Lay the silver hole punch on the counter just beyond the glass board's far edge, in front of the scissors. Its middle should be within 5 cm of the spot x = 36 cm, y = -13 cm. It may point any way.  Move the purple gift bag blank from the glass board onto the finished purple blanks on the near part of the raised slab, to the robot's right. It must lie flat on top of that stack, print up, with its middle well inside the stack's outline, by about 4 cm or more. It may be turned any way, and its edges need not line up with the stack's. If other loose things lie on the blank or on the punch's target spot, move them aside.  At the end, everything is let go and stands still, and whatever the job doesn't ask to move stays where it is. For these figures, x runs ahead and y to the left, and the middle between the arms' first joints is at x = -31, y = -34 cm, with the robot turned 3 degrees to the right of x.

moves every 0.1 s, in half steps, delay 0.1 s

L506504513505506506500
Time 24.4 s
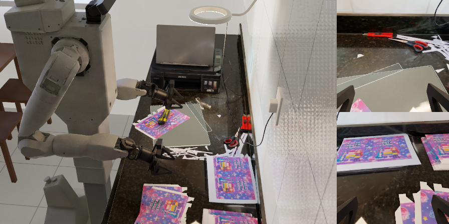C535 R502803567592537488486502401089e345789594 L517801691593536491491500400089e360790704

R495500492 L511506525507510511500
R495500494 L529510561517522524494
R498502496 L544512588524534534494
L557516618533548547489e637480738
L567522648543558558493e676436798
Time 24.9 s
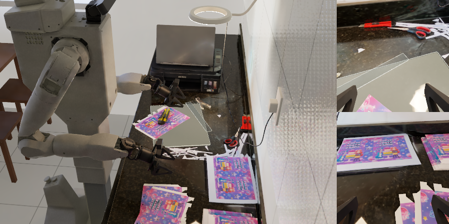C535 R502803567592537488486502401089e345789594 L521805700584551483476507403080e368791719

L576530677550568571489e718378848
L588534712560580584493e764310887
L600538749569590597489e813244906
L610540784581602612493e858188899
L618556817585602615492e874178865
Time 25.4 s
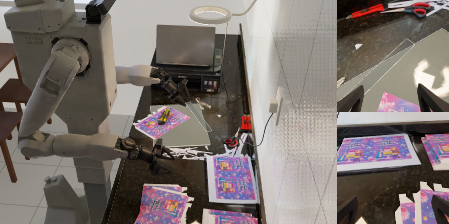C535 R502803567592537488486502401089e345789594 L526811705570565471453512412061e383786744

L624574859592604621500e886182822
L623590885596600620500e879200778
L614582890593590614500e849216745
L606572895592580606500e819232712
L601560899589572599500e788250683
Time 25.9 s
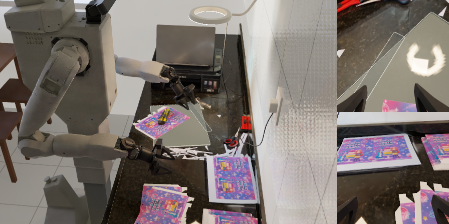C535 R502803567592537488486502401089e345789594 L531817703554576462433511426058e402776764

L592550898587562591500e757272655
L594562910586558589500e744302614
L586548897581548580500e709328590
L582542879576542572500e684358562
L574536856570534565500e661386538
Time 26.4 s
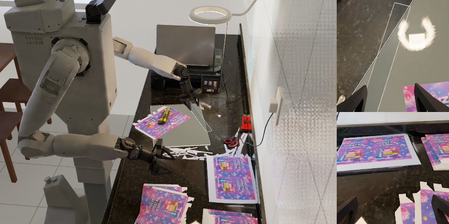C535 R502803567592537488486502401089e345789594 L537826717531589467418508443058e421761777

L563522819560526556500e632408526
L553510776551520547500e609426518
L541496727540512538500e584442513
L531486674529506529500e561456509
L523480614520502516500e541470506
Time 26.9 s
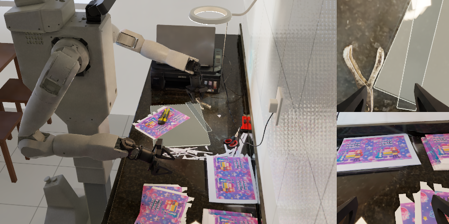C535 R502803567592537488486502401089e345789594 L542831750507599487411500454058e434752780

L520480552509500505500
L508490503
L501502488
L498504486
L501498490
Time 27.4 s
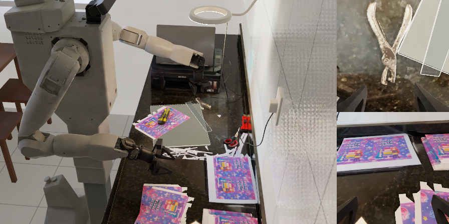C535 R502803567592537488486502401089e345789594 L544829759505600492411501454058e438749781

L502498496
hold
hold
L506512495500500500492
L509524493500500500492
L515536488500502498486
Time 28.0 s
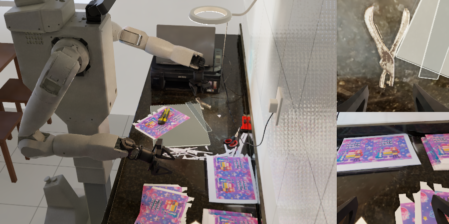C535 R502803567592537488486502401089e345789594 L545830757505599491411500454049e439750780

L515546486500502500491
L513542489500500500495
L511532491
L508524497
L506520499
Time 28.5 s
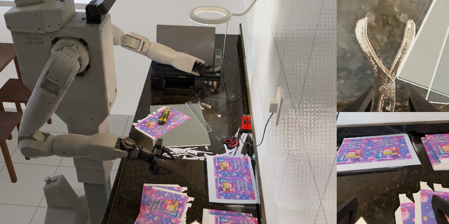C535 R502803567592537488486502401089e345789594 L547840754504599490411499455040e441755775

L504510504502500498460
L502504502500500498460
L500500502500500500474
L498502502500502500477
L500500502500500500477
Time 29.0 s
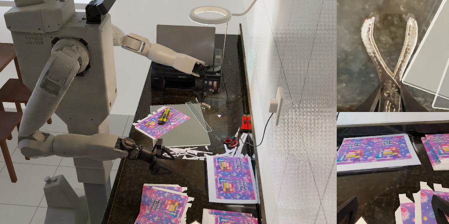C535 R502803567592537488486502401089e345789594 L548841755506599491411501455024e442756774

L500500502500500500477
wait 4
L498488500
L498474500
L500448498
L504422498
L512430483
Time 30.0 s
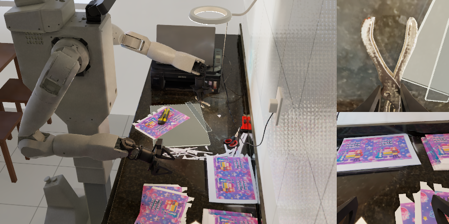C535 R502803567592537488486502401089e345789594 L546834754504599490410499456024e442754775

L520442466
L530468428500502498490
L534488394500506500490
L543498364498506500490
L550492354496506498490
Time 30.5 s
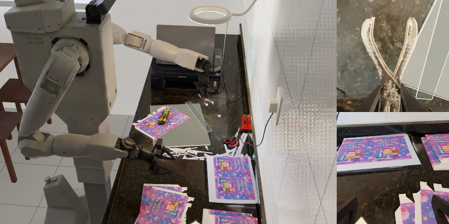C535 R502803567592537488486502401089e345789594 L552828738503600492410499457024e448754771

L556488355496506496490
L557486361498504496490
L552488368500504498490e559534413
L550488370e556532409
L540496385496504498490
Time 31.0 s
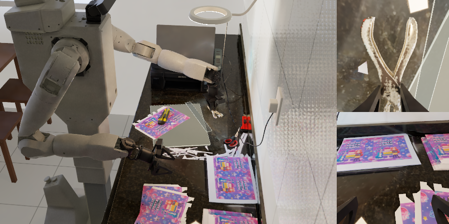C535 R502803567592537488486502401089e345789594 L564827707504600492408501460024e461762754

L532498404496504498490
L521514437
L518526466
L510540485
L505550491
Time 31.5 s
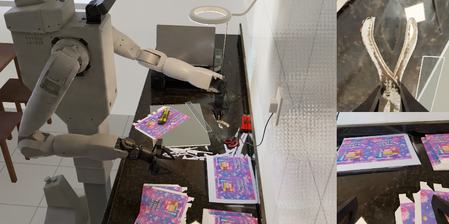C535 R502803567592537488486502401089e345789594 L568832692504599490408500461024e467766741

L502546496e490526467
L498540496e489526469
L493532491
L493526489
L499512494
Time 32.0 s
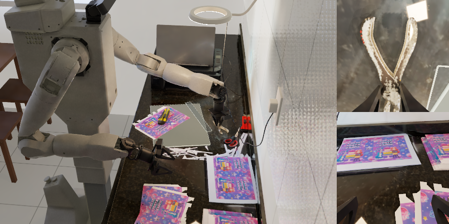C535 R502803567592537488486502401089e345789594 L568841692504600491408500461024e466770736

L504504498
hold
hold
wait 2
L502500500500502498516
L500500498500502500516
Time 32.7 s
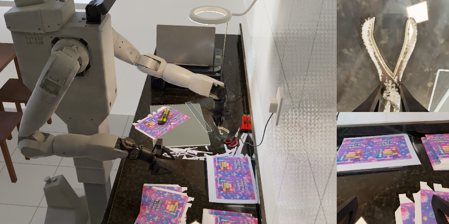C535 R502803567592537488486502401089e345789594 L569841692505599490408501461024e466771735

L500500498500500500515
hold
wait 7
L500486502
L500472500
L496444500500500500506
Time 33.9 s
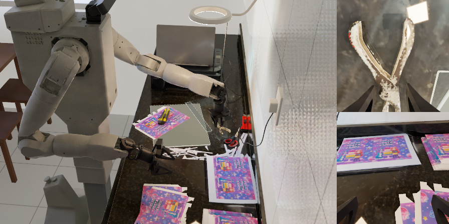C535 R502803567592537488486502401089e345789594 L568839691504599490408500462038e466770737

L497422506502500500506
L482422516502506498507
L468436524504510498505e475490551
L423464533506520499508e447498568
L387494537508526501506
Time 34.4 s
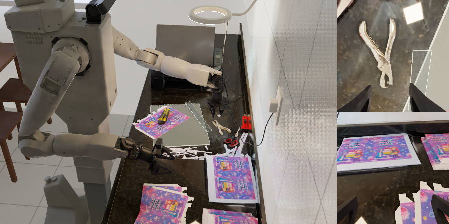C535 R502803567592537488486502401089e345789594 L563821693506599491405502468048e461766748

L354508542509532505509
L355504550508532503507
L357496554508534501510
L359492552508534501507
L356494548508534501509
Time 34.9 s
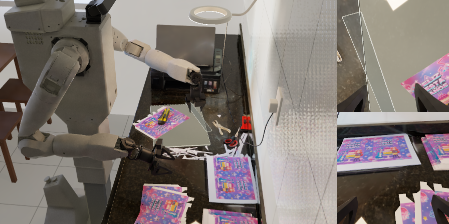C535 R502803567592537488486502401089e345789594 L529821701502600495400501496061e443760769

L352494549508534501506
L362502547508532501508
L368510545508530503506
L395526536506522503500
L424536526504512504500
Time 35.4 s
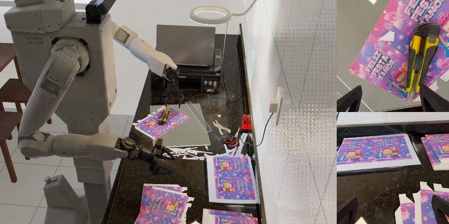C535 R502803567592537488486502401089e345789594 L499821711501600500402501521071e427747786

L455534515502506502500
L469526509
L484514504
L492506503e490504499
hold
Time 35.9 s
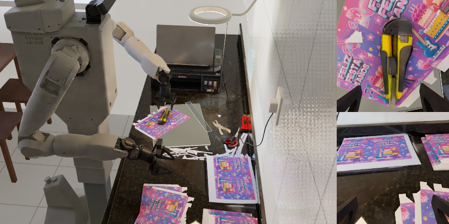C535 R502803567592537488486502401089e345789594 L493826712500600500403500523071e422744789

hold
L494502499
L496502498
hold
hold
